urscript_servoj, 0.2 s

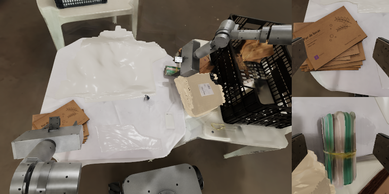R joints 5 81 -21 -53 114 39 -23, 640 -82 75, 30 18 -94, 93 -26 25, 78. L joints 94 111 -86 -136 7 95 -11, 368 448 147, 56 2 -83, -1 -100 -3, 78. Camera 176 295 725, 41 -24 -88, -19 -96 18
servoj([0.0885, 1.4151, -0.3655, -0.9205, 1.9971, 0.6734, -0.4093]) # right
rq_move(0) # right
servoj([1.6354, 1.9394, -1.5037, -2.3739, 0.1279, 1.6547, -0.1979]) # left
rq_move(0) # left

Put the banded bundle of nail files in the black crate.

servoj([0.0301, 1.4718, -0.3472, -0.8306, 1.9977, 0.6691, -0.4594]) # right
servoj([1.6415, 1.9445, -1.4944, -2.3769, 0.1362, 1.6520, -0.1998]) # left
